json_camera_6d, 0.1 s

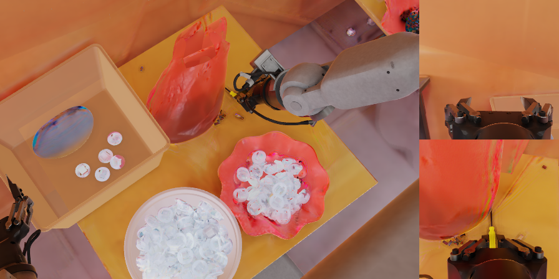R 65 -103 1237, -39 -2 92, 66 -71 26, 11. L -387 88 891, -48 -70 53, 86 -48 15, 88. Camera 1138, 0 -34 -94
{"right": {"position": [0.065, -0.103, 1.237], "rotation": [-0.644, -0.708, -0.291, 0.659, -0.706, 0.259], "gripper": 0.011}, "left": {"position": [-0.387, 0.088, 0.891], "rotation": [-0.145, -0.529, -0.836, 0.864, -0.480, 0.154], "gripper": 0.088}}

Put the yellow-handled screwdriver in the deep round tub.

{"right": {"position": [0.066, -0.103, 1.236], "rotation": [-0.644, -0.708, -0.290, 0.660, -0.706, 0.258], "gripper": 0.002}, "left": {"position": [-0.387, 0.088, 0.891], "rotation": [-0.145, -0.529, -0.836, 0.864, -0.480, 0.154], "gripper": 0.088}}
